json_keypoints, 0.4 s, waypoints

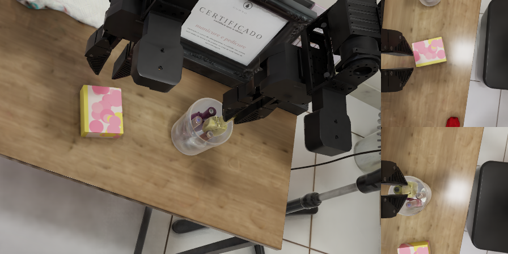R 414 -58 147, -1 1 -100, -14 99 1, 15. L 409 158 152, 1 0 -100, -9 100 0, 20. Camera 79 241 715, 42 -34 -84, 16 -89 43
{"right": {"points": [415.5, -59.2, 266.7, 416.6, -75.2, 146.4, 411.8, -40.3, 146.9]}, "left": {"points": [408.7, 158.4, 271.6, 407.5, 177.8, 151.5, 411.3, 138.0, 151.7]}}

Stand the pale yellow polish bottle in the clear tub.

{"right": {"points": [414.9, -59.0, 239.3, 414.8, -67.6, 119.2, 412.0, -47.8, 119.4]}, "left": {"points": [408.6, 158.1, 270.9, 407.4, 177.3, 150.8, 411.2, 137.8, 151.0]}}
